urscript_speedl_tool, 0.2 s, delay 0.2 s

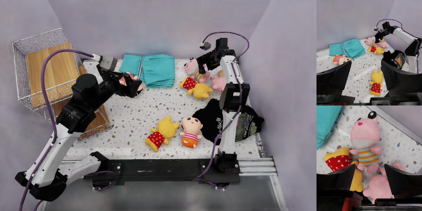R 289 870 731, -30 80 51, 85 -2 53, 88. L -118 551 419, 54 14 83, 84 -19 -51, 89. Camera 980, -1 88 47, 100 1 0

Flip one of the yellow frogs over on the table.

speedl(in_tool([0.000, 0.000, 0.000, 0.00, 0.00, 0.00]), a=5) # right
rq_move(0) # right
speedl(in_tool([-0.128, 0.014, 0.004, -0.08, -0.18, -0.05]), a=5) # left
rq_move(0) # left
